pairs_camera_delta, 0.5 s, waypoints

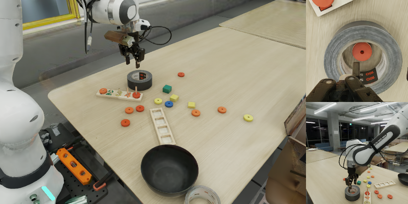R -97 -181 1039, 1 79 61, -80 -36 48, 55. Camera 602, 0 -79 -61

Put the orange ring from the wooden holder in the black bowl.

position x=-134 y=+77 z=-46 rotation rx=-0.6 ry=+7.9 rz=+7.4 grip=+1
